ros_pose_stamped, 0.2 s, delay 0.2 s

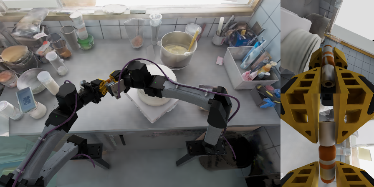R 277 152 284, 41 84 -35, 38 19 90, 19. L 241 184 292, 73 -65 -18, 38 18 91, 15. Camera -176 32 882, 52 -2 -85, -3 -100 0
right_pose: {position: {x: 0.2766, y: 0.1520, z: 0.2839}, orientation: {x: 0.290, y: 0.770, z: 0.566, w: 0.056}}
right_gripper: {position: 0.0187}
left_pose: {position: {x: 0.2406, y: 0.1839, z: 0.2924}, orientation: {x: 0.624, y: 0.446, z: 0.141, w: 0.625}}
left_gripper: {position: 0.0149}

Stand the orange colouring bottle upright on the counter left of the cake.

right_pose: {position: {x: 0.2756, y: 0.1514, z: 0.2824}, orientation: {x: 0.291, y: 0.774, z: 0.560, w: 0.056}}
right_gripper: {position: 0.0377}
left_pose: {position: {x: 0.2405, y: 0.1837, z: 0.2935}, orientation: {x: 0.625, y: 0.443, z: 0.145, w: 0.626}}
left_gripper: {position: 0.0039}
